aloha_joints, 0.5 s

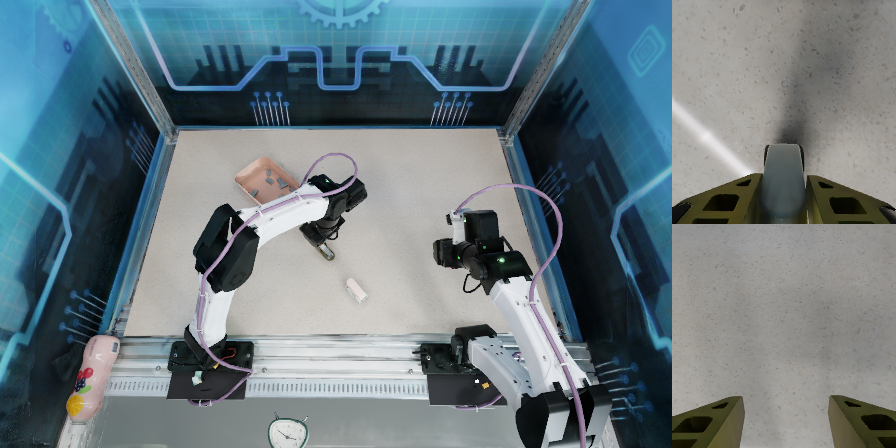R joints 8 49 39 -45 0 0, 235 -273 136, 57 8 -82, 13 -99 0, 42. L joints -46 118 95 -67 -15 -93, 301 52 74, 18 18 -97, 72 -69 0, 22. Camera -169 -1 944, 50 1 -86, 1 -100 0
[-0.808, 2.055, 1.652, -1.168, -0.255, -1.622, 0.23, 0.132, 0.855, 0.686, -0.788, 0.008, 0.006, 0.45]

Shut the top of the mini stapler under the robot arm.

[-0.908, 2.130, 1.672, -1.205, -0.512, -1.774, 0.20, 0.132, 0.855, 0.686, -0.788, 0.008, 0.006, 0.45]
